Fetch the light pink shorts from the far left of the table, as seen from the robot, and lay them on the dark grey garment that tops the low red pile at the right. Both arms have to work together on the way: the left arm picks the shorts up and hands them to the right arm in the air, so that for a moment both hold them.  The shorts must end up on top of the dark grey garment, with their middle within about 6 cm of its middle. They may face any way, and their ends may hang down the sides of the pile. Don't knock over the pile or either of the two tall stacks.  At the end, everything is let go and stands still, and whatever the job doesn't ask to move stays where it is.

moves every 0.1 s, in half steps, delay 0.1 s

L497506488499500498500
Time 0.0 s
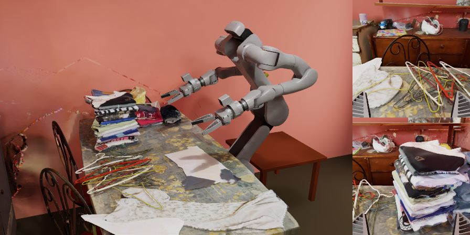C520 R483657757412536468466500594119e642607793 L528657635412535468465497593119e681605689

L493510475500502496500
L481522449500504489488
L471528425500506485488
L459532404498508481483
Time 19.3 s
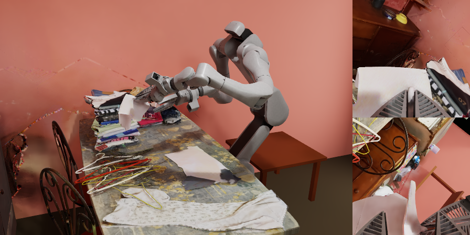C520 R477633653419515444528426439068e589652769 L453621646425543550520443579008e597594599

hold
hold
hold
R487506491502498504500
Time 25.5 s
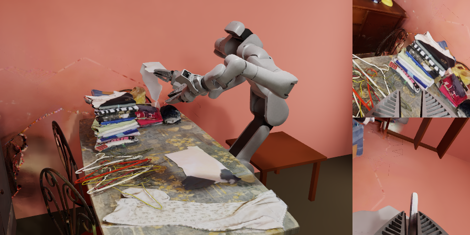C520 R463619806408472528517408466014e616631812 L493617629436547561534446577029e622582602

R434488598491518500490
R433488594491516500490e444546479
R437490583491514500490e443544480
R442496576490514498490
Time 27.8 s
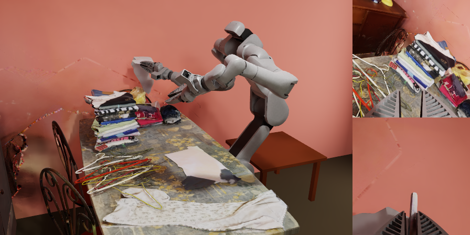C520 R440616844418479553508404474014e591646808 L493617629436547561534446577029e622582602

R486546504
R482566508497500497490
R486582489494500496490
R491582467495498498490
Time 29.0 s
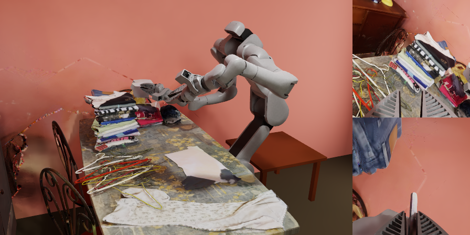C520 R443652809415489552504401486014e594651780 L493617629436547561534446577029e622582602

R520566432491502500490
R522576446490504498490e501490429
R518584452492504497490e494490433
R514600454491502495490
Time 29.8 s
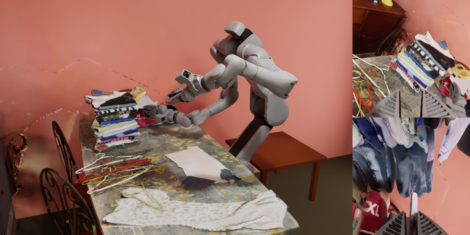C520 R448684790416494554502400493014e590649759 L493617629436547561534446577029e622582602

R499538498e478510510
R496516502
R501506506
R503502507
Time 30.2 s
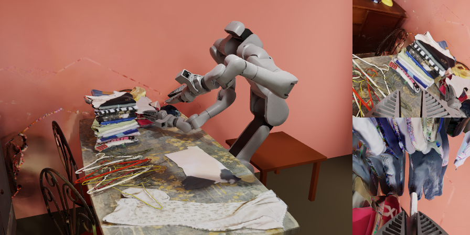C520 R447689788415494553503400494014e587650759 L493617629436547561534446577029e622582602

R504500509
R504500509
R504500509
R504500509
R504500509
R503500507
R502500504
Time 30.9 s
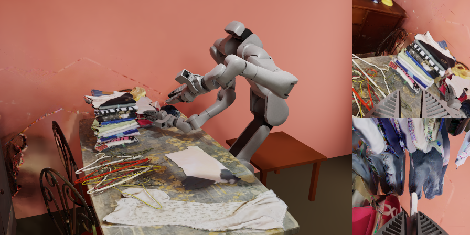C520 R447689789416494553502400493014e587650759 L493617629436547561534446577029e622582602

hold
R501506502498502501523
R501510502498500501523
R498508495497498499523
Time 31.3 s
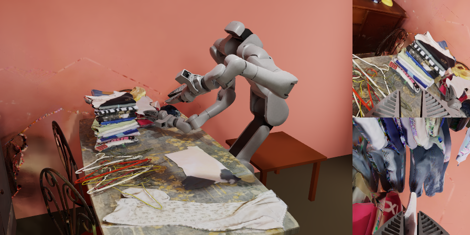C520 R448690791417494555502400493032e587650759 L493617629436547561534446577029e622582602

R494506492496498500508
R496510491490498498520e501506517
R496514491486498498518e505506520
R501514493485498496538
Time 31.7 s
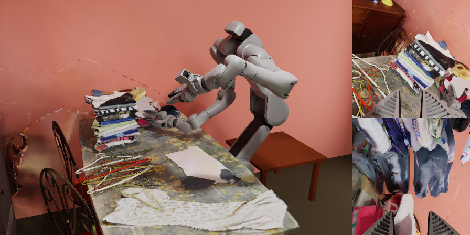C520 R448692790416499555501400500054e588650760 L493617629436547561534446577029e622582602

R509522485481496493532
R522514457487488495516
R532504435493482499500
R533482422499476498500
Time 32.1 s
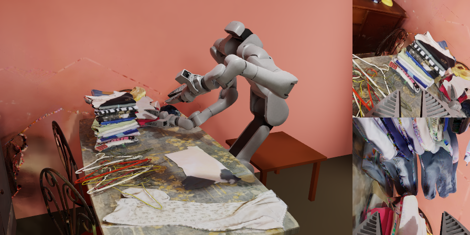C520 R452695783413507549498400509084e594649765 L493617629436547561534446577029e622582602

R530464421503472497500e554490557
R532446440504474498500e554488572
R530432460504476500500
R531422475504476498500
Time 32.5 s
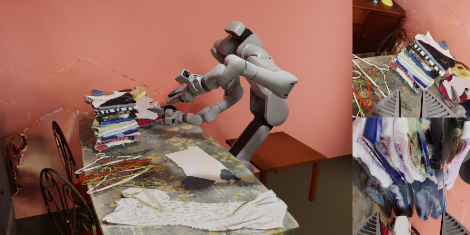C520 R457684769406507532495400507084e604646776 L493617629436547561534446577029e622582602

R529418487502476499500
R526424490503480501500e546466573
R524434485503480501500e541466561
R517458484499484498500
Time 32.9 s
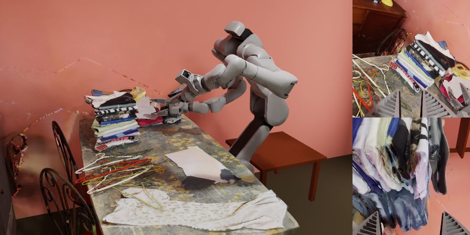C520 R462668768402507520494400506084e612641791 L493617629436547561534446577029e622582602

R510472484500488500500
R505486487501492502500
R501494488
R500498489
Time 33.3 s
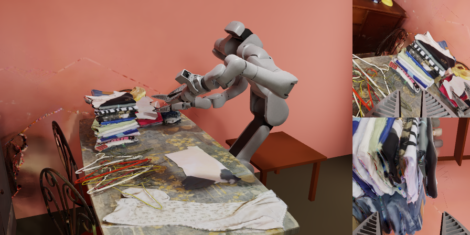C520 R464665767401507516494400505084e615639796 L493617629436547561534446577029e622582602

R500498489
R500498489
R499500487
R499500492
R500500496
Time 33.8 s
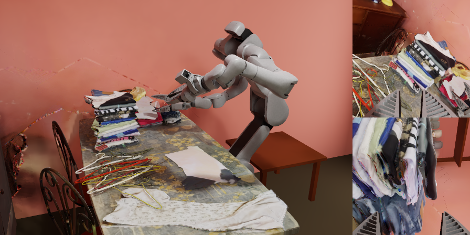C520 R464665766401507515494400506084e615639796 L493617629436547561534446577029e622582602

hold
hold
hold
hold
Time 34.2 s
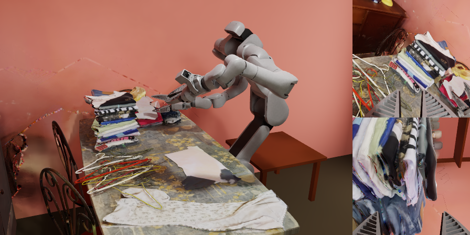C520 R464665766401507514494400506084e615638796 L493617629436547561534446577029e622582602

hold
hold
hold
hold
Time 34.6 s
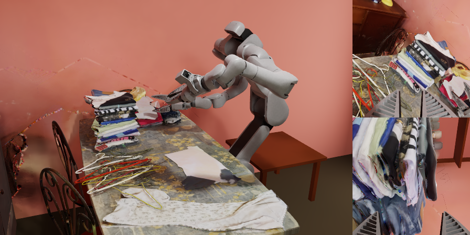C520 R464665766401507514494400505084e615638796 L493617629436547561534446577029e622582602

hold
hold
hold
hold
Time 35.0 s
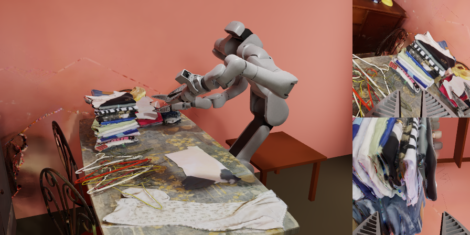C520 R464665766401507514494400505084e615638796 L493617629436547561534446577029e622582602

done
